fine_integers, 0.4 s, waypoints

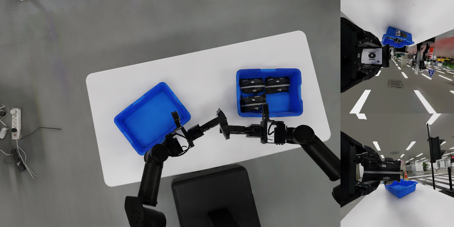R 418 -10 206, 26 96 -4, -10 -1 -99, 65. L 465 -26 202, 28 -96 0, 11 3 99, 66. Camera 459 209 1233, 7 -1 -100, -21 -98 0
41808,-1034,20637,-15858,2869,-1333,6488,46503,-2640,20157,15438,3072,1329,6571

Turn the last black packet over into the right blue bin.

41694,-995,20425,-15870,2876,-1307,4772,46372,-2882,20322,15519,3123,1273,8794
